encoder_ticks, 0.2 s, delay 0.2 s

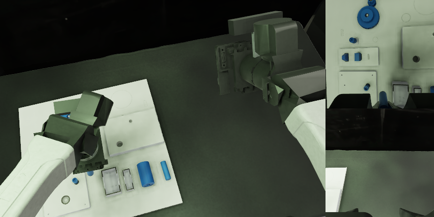R joints -1 73 72 -41 -1 0, 340 -254 227, 75 0 -66, -1 -100 -1, 74. L joints -32 92 71 -56 -16 -29, 266 114 100, 33 12 -94, -1 -99 -13, 13. Camera -2 -2 819, 46 -11 -88, -25 -97 -1
2037,2875,2863,1585,2039,2050,74,1681,3098,2857,1412,1864,1721,13

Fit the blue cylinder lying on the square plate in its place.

2037,2875,2863,1585,2039,2050,74,1718,2934,2654,1470,1780,1778,0
